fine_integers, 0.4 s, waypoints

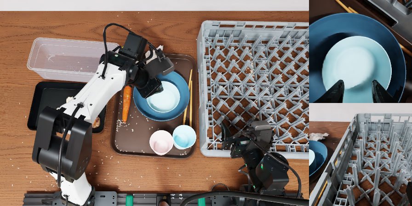R 221 -224 169, 95 13 -30, 13 -99 -4, 98. L 359 17 128, 9 -53 -84, -86 -47 21, 28. Camera 16 29 913, 34 0 -94, 0 -100 0
22090,-22394,16880,-24419,-1160,-17922,9760,35859,1735,12840,23177,-12931,4844,2791

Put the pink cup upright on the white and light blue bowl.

22091,-22391,16887,-24404,-1160,-17934,9760,30192,1803,13977,23830,-14812,4237,2858
